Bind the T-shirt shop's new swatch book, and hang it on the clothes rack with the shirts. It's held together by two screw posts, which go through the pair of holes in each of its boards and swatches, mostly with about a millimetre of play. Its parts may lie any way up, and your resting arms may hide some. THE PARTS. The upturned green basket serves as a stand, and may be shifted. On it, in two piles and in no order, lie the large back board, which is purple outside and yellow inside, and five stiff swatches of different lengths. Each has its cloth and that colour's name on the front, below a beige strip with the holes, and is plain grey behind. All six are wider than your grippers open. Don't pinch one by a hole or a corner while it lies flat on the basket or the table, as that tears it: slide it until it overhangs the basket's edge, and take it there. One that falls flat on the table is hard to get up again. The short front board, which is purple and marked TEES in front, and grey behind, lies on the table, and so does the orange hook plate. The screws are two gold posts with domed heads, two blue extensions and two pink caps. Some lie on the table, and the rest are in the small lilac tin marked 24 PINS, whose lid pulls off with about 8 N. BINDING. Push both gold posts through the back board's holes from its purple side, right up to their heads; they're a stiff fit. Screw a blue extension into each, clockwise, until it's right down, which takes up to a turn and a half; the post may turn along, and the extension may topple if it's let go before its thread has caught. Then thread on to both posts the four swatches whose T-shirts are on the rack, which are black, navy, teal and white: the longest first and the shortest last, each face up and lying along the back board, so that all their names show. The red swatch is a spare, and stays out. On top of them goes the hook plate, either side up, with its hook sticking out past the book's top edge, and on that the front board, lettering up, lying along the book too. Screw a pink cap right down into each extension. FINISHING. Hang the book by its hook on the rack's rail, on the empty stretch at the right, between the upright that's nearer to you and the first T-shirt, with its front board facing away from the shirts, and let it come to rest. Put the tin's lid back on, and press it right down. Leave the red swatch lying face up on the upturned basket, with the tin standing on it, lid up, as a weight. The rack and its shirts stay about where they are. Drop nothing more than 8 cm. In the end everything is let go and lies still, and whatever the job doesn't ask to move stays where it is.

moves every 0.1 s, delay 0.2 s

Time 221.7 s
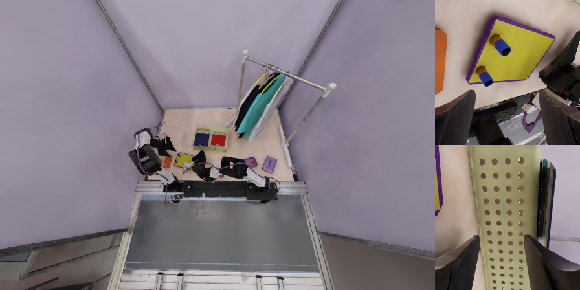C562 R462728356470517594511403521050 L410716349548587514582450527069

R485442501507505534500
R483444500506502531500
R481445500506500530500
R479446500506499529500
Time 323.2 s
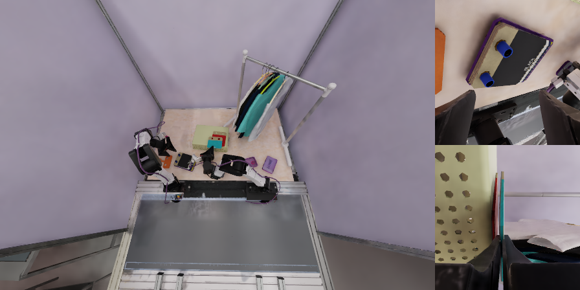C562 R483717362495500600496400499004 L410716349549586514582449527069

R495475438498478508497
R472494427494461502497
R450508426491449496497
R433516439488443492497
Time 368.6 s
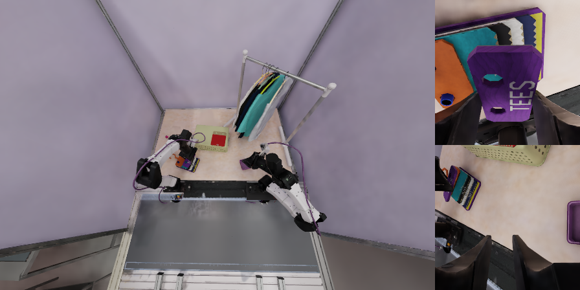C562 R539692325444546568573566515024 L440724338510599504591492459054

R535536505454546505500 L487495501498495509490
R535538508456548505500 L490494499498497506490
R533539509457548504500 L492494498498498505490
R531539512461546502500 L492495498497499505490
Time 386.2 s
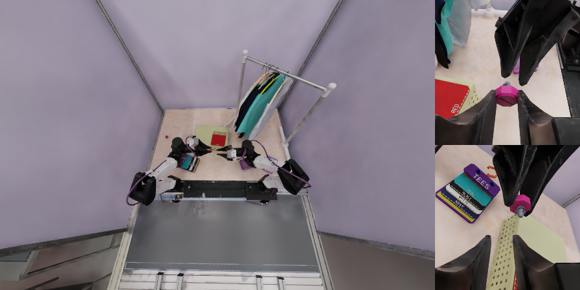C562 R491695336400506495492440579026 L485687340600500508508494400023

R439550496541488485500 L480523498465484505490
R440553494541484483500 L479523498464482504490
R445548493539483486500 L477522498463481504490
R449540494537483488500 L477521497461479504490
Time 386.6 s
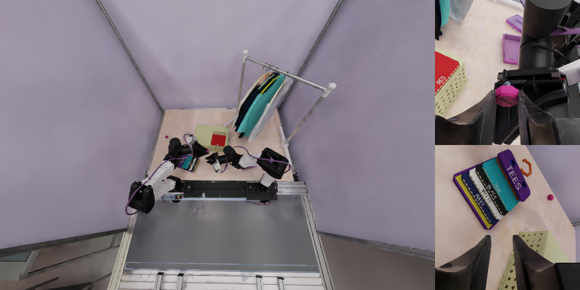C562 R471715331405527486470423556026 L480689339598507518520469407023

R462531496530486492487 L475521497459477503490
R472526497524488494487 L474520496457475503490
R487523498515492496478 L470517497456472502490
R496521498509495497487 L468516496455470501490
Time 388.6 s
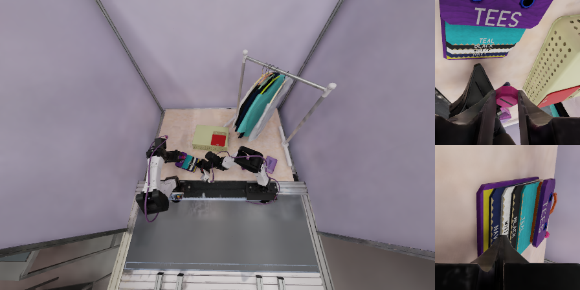C562 R451733328414547482451414511000 L431711337517595528493473596023

L465522491477465512490
L470521490481471511490
L479519489486480508490
L485517488490488506490
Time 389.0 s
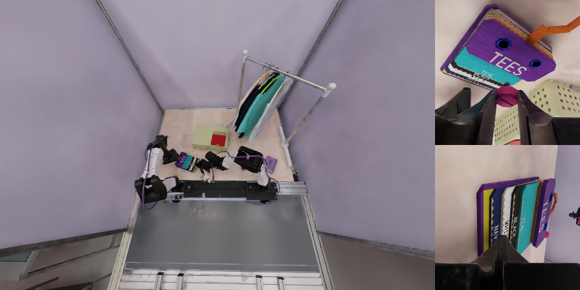C562 R452733328414547482451414511000 L421718337501600506459495591023

L490512489493493505490
L493510488494496504490
L494510487494497503490
L495509486494498503490
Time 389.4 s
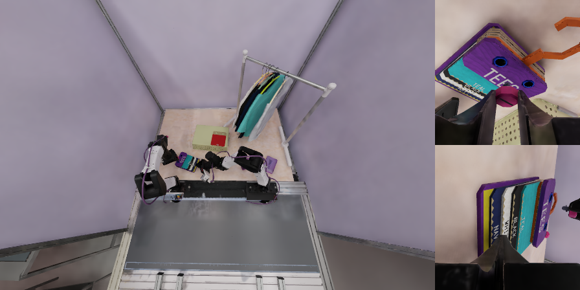C562 R452733328414547482451414511000 L418720338497600501449498586023

L496510486494498502490
L496510486493498502490
L496508487494498502490
L497504491496499502490
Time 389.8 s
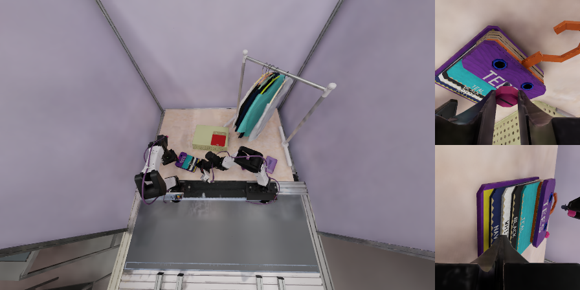C562 R452733328414547482451414511000 L418721337496600500448498585023

L499502493497499501490
L500501495
L501500496
L501500497
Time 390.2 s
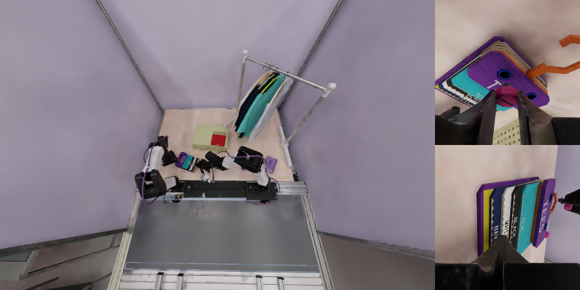C562 R452733328414547482451414511000 L417723335494600497447500585023

hold
hold
hold
hold
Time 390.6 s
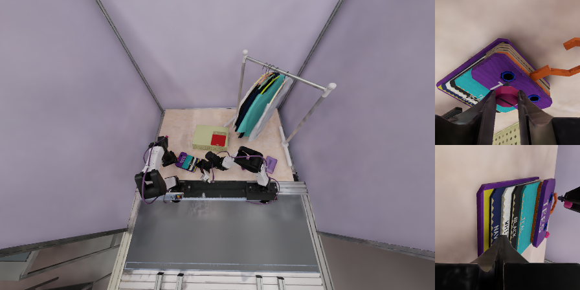C562 R452733328414547482451414511000 L417723334494600495447501585023

hold
R501503500 L500501503503501500490
R501505500501500501500 L500503505505501501490
R502508500 L501505504506501501490
R502509501 L501504505507501501490
R500507502 L500503506506501501490
R499504503501500503500 L500501507505501500490
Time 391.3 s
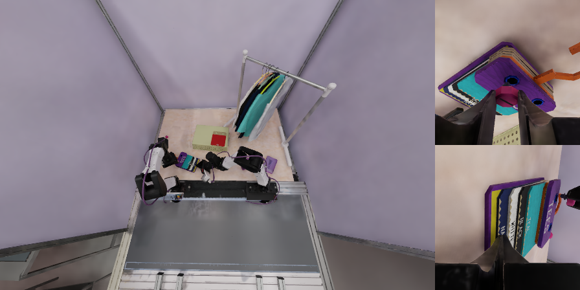C562 R453736327414548482449414511000 L417724333494600496446500584023

R499503503 L500499508504501500490
R500504503500500502500 L500499508504501500490
R500504502 L500499508504501500490
R500504501 L500499507504501500490
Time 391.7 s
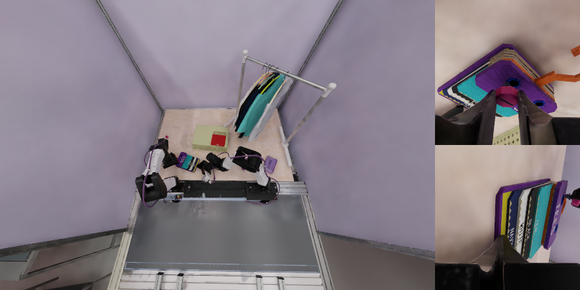C562 R453738327414548482450414511000 L417725333494600498446499584023

R501504500 L500499506503501500490
R501504501 L501499504
R501504500 L501499503
R501504500 L501499501
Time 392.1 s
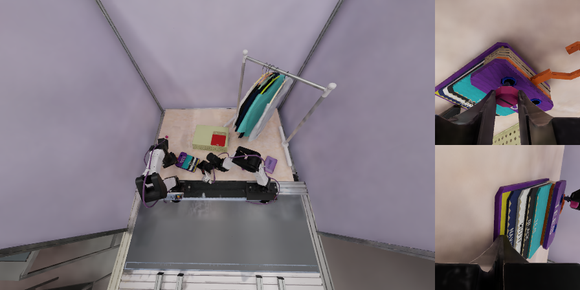C562 R453738327414547482451413510000 L417725334493600500446496584023

R502504500 L502500500
R502504499 L502499500
R502504499
R502504499
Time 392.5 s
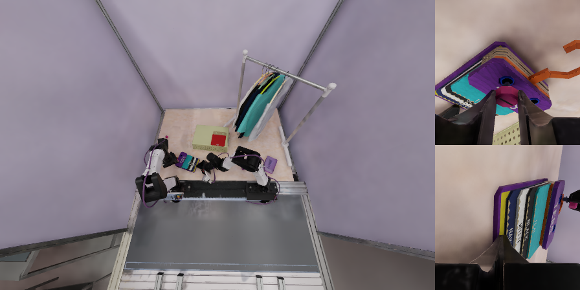C562 R453738327413546482452413510000 L417725335493600501447496584023

R502504499
R502504499
R502504499
R502504500
R502505500 L500501501
R502506499 L500502501
R502506499 L500503501
R502506499 L500504501
R502506499 L500505501
R502506499 L500507501
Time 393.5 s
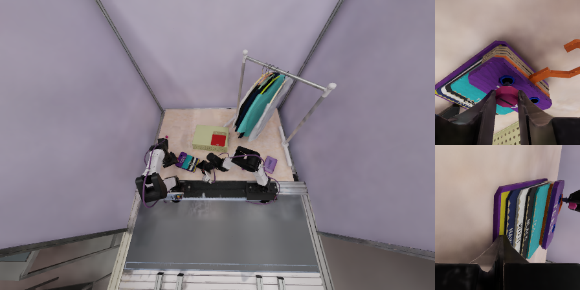C562 R453738327413545482452413510000 L417725335494600501447496584023

R502506499 L500508501
R502506500 L500508500
R502506500 L500508500
R502506500 L500509499
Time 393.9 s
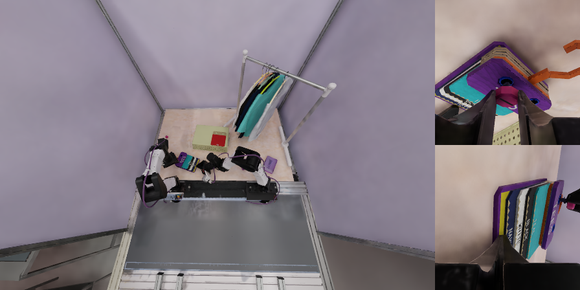C562 R453738328413545482453412510000 L417726335493600502447495584023

R502506499 L500508499
R502505499 L500507499
R502506499 L500505500
R502506500 L500505500
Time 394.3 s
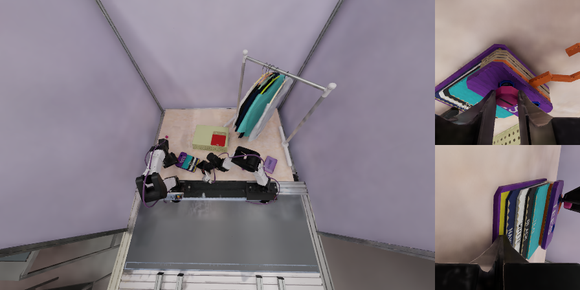C562 R452738328413545482453412510000 L417727335493600502447495584023

R502505500 L500504499
R502505500 L500504499
R502504500 L500504499
R502504499 L500503499
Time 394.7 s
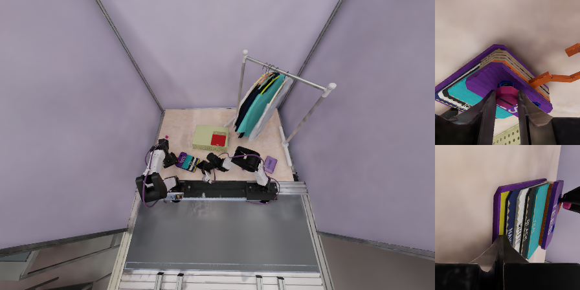C562 R452738328413545482453412509000 L417727335493600502447495584023

R502504499
R502504499
R502504500
R502504500
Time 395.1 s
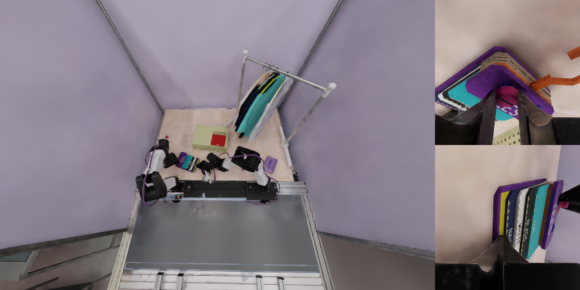C562 R452738328413545482453412509000 L417728335494600501447496584023

R502504500
R502504499
R501504499
R502504499 L500501501500509500490
R502504500 L499501502500517501490
R502503500 L499501503499536501490
R502503500 L498501504497552502490
R502504500 L498500504496566502490
R502504500 L498500505495575503490
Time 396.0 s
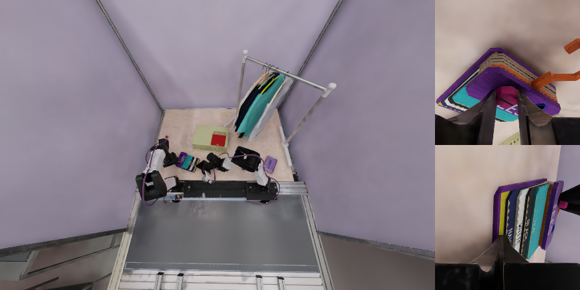C562 R452738328413545482453412509000 L417728335493600503464495593023

R502504500 L498500505495580503490
R502503500 L498500505495583503490
R502504500 L500501505495584503490
R502504499 L500501505495585503490
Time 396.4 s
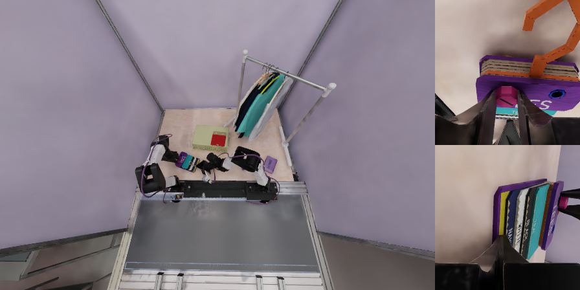C562 R452738328413545482453412509000 L417728337494600502529500596023

R501504500 L501501504495584503490
R501504499 L501500504495584503490
R502504500 L501500504495584503490
R502503500 L501501504495584503490
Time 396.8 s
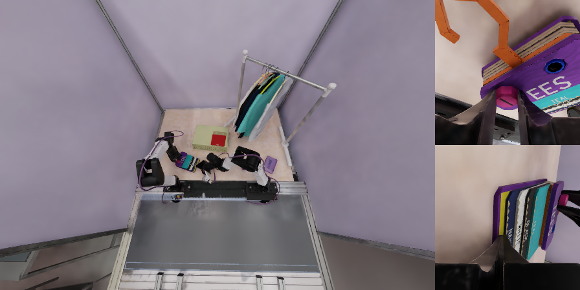C562 R452738328413545482453412509000 L418729337495600502589504545023

R502504500 L502501504495584502490
R501504500 L502501502495583502490
R501503499 L502501500494584502490
R502504500 L503501497494584502490
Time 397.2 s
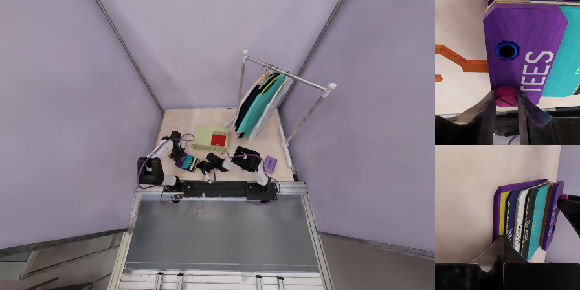C562 R452738328413545482453412509000 L419729337495600502594506466023

R502504500 L502501495495584502490
R502504500 L502501495495583501490
R501504499 L502501496495579501490
R502504500 L501501495494575501490
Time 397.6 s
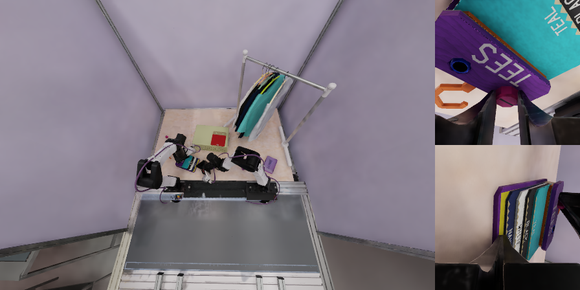C562 R452738328413545482453412509000 L420729337494600502540504409023

R502504500 L501501496495562501490
R502504500 L501501496496550501490
R502503499 L502501497497533500490
R502504500 L502501498497520500490
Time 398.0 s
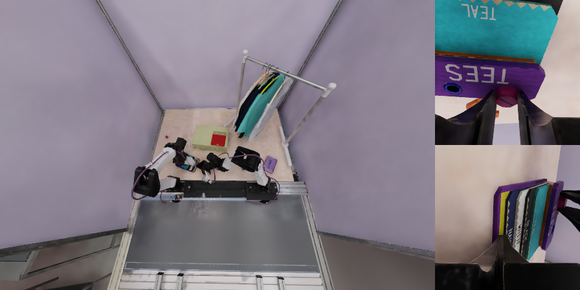C562 R452738328413545482453412509000 L420729336494600503475501403023

R502504500 L502501498498510499490
R502504500 L503501499499505499490
R502504499 L503501499499503499490
R502504499 L503501499
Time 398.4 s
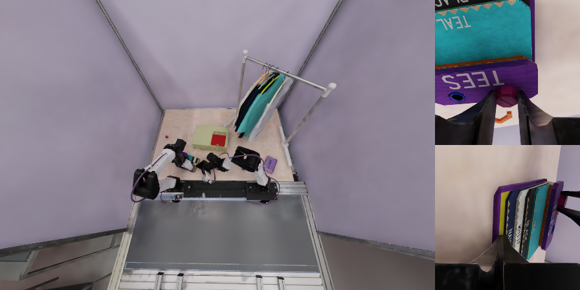C562 R452738328413545482453412509000 L420729336494600502455499411024

R502504499 L502501499
R502503500 L502501499
R502503500 L502501499
R502504500 L502501499
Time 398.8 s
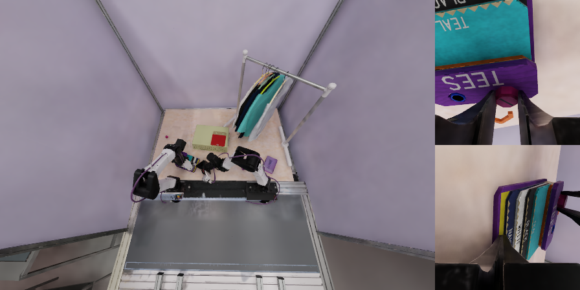C562 R452738328413545482453412509000 L420729336493600501454498411024

R502504500 L502501499
R502504500 L502501499
R502504499 L502501499
R502504499 L502499499
R502503500 L501498498
R502504500 L501497499
R502504500 L501496499
R502504499 L501496499
R502503500 L501496500
R502503500 L501496500
R502504500 L501496499
R502503499 L501497499
R502504500 L501497500
R502504499 L501497501
R502504500 L501497501
R502503499 L502497501
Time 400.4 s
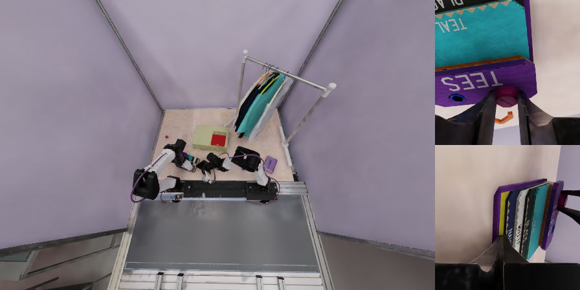C562 R452738328413545482453412509000 L420729335494600501453498412024

R502504500 L501497501
R502504500 L501497502
R502504500 L501498502
R502504500 L501498502
R502504500 L500499502
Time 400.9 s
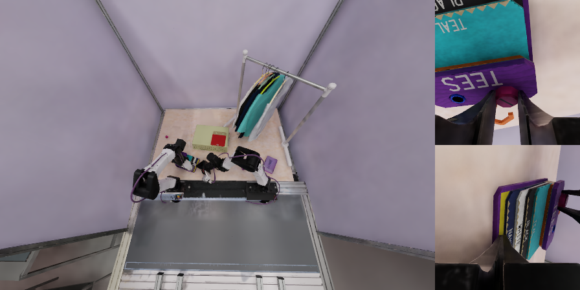C562 R452738328413545482453412509000 L420729335494600500453497412024

R502504500 L500499502
R502504499 L500499502
R501504499 L501499502
R502504499 L501499502
R502504500 L500500502
R502503500 L500500502
R502504500 L500500502
R502504500 L501500502
R502503500 L500501503502500499517
R502504500 L500502504502499499517
R502504500 L500502503503484499516
R502504500 L496501503504468502500
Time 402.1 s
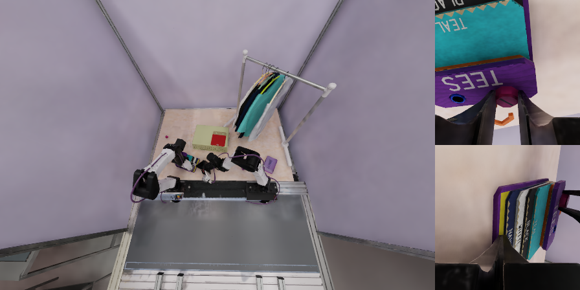C562 R452738328413545482453412509000 L421728335496600500453498412031

R502504500 L494501504504448503500
R502503499 L493502505503435504500
R502503499 L493503505503426503500
R502503499 L492503505503420503500
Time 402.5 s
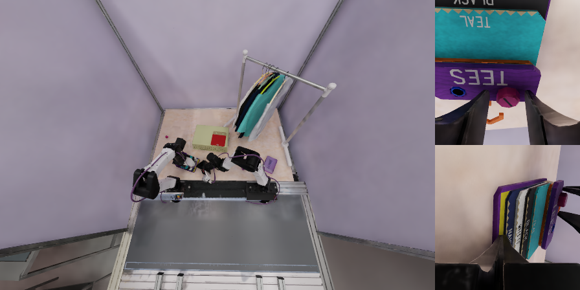C562 R452738328413545482453412509000 L422728335499600501480501402039

R502503500 L490502504504416503500
R502503500 L489502504503414503500
R502503500 L489503503503414503500
R502503499 L490503503503414503500
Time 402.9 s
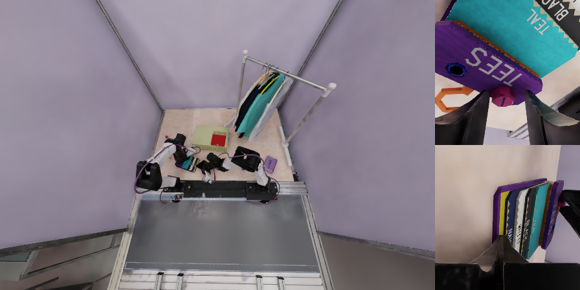C562 R452738328413545482453412509000 L422728336499600501550501413039

R502503499 L489504502503418504500
R502504500 L489504503503422504500
R502503500 L489504503502437504500
R502503500 L489505502501449504500
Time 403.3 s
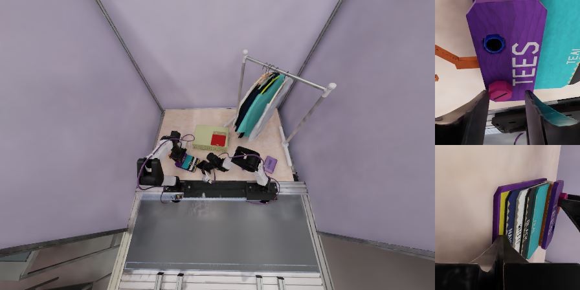C562 R452738328413545482453412509000 L420727336499600501597501476039

R501503499 L491505503500467505500
R502503499 L491505502500481505500
R502504499 L491505502500490506500
R502503500 L490505502499494506500
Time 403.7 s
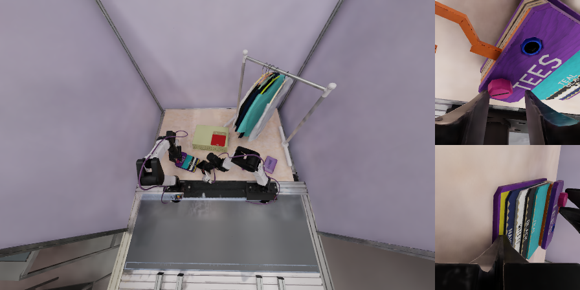C562 R452738328413545482453412509000 L420727336499600501597500522039

R502503500 L490505502499496506500
R502503500 L490505502499497506500
R502504500 L491504501500498506500
R502503499 L492503501500499505500
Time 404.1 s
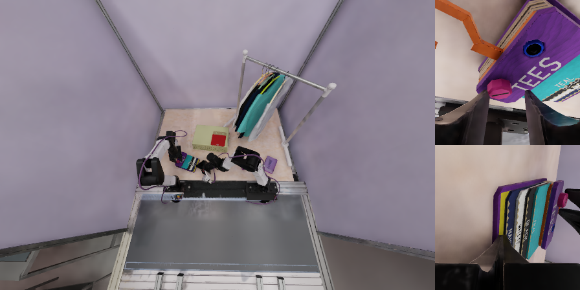C562 R452738328413545482453412509000 L420727337499600501596501528039

R502503499 L493502500500500504500
R502503499 L495502499
R502503500 L497502498
R502503500 L498501497
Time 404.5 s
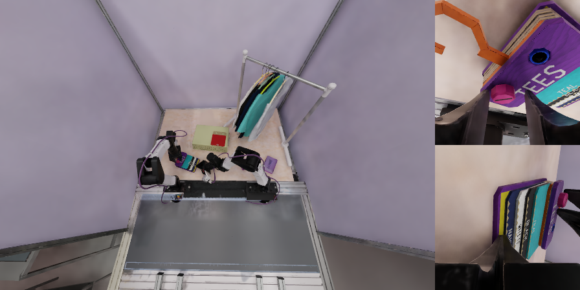C562 R452738328413545482453412509000 L418728338496600501596504529039

R502504500 L500501497
R502503499 L500501497
R502503499 L501501497
R502503499 L501501497
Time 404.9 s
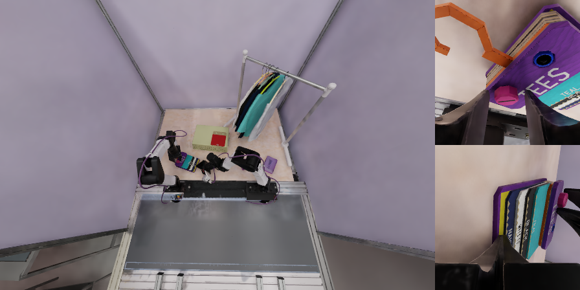C562 R452738328413545482453412509000 L418728338494600501595505530039

R502503500 L501501497
R502503500 L501501497
R502504500 L501501497
R502504499 L501501497
R502504499 L501501498
R502503499 L501500498
R502503500
R502503500
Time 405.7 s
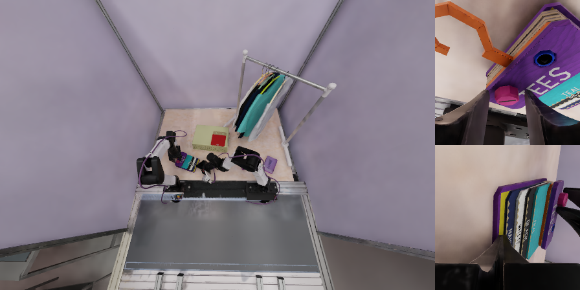C562 R452738328413545482453412509000 L418728337494600501596505529039

R502504500
R502503500 L501500499
R502503499 L500500500500500500469
R502503499 L500500500500500500469
R502503499 L500500501500500500479
R502503500 L500500501501500500485
R502503500 L500500501501500500485
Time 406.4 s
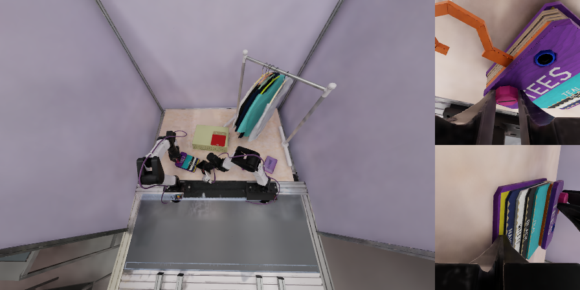C562 R452738328413545482453412509000 L418728337494600501596505529024

R502503499 L500500500500500500485
R502503499 L500500500499511500490
R502503500 L500500500499523500490
R502503500 L502500501498541501490
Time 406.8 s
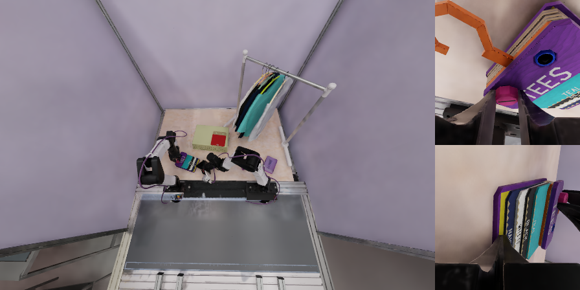C562 R452738328413545482453412509000 L417729337494600501596505528024

R502504500 L503500502497555502490
R502503499 L504500501496566502490
R502503499 L504500500495572502490
R502504499 L504500499495575502490
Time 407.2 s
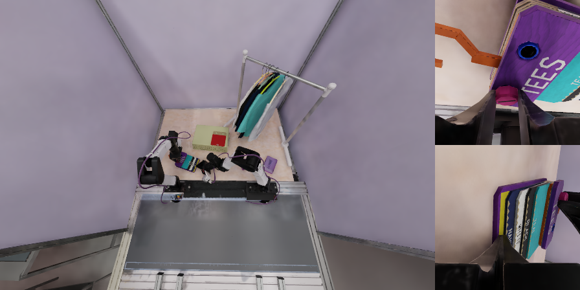C562 R452738328413545482453412509000 L418728337494600501600506493024

R502504500 L504500498495577502490
R502503500 L504500497495574501490
R502503500 L505500497496570501490
R502503499 L504500498496558500490
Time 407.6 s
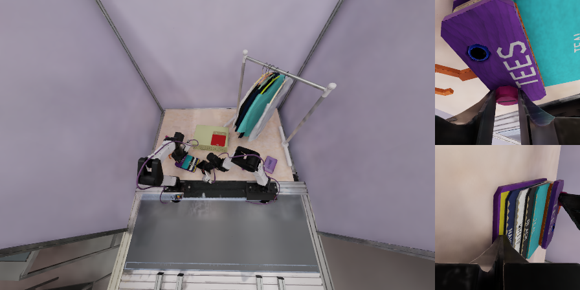C562 R452738328413545482453412509000 L419729337493600501571506430024

R502503499 L505500498497547500490
R502503499 L504500499498530499490
R502503500 L504500499499519499490
R502503500 L504500500499510498490
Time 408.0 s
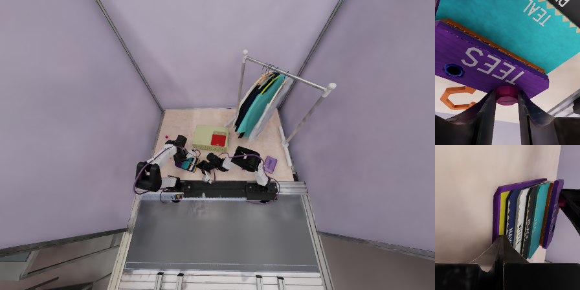C562 R452738328413545482453412509000 L419729336492600502525504403024

R502503500 L504500500499506498490
R502504499 L504500500499504498490
R502503499 L504500500500503498490
R502503499 L504500500
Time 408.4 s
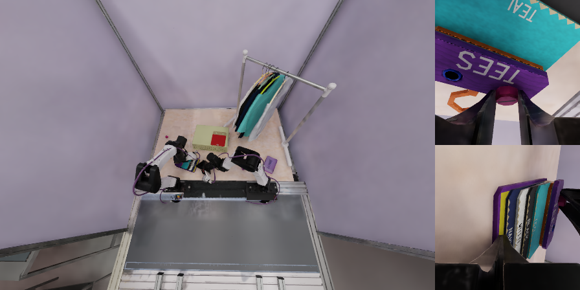C562 R452738328413545482453412509000 L419729336492600502515503401024

R502503500 L504500500
R502503500 L504500500
R502503500 L504500500
R502504499 L504500500
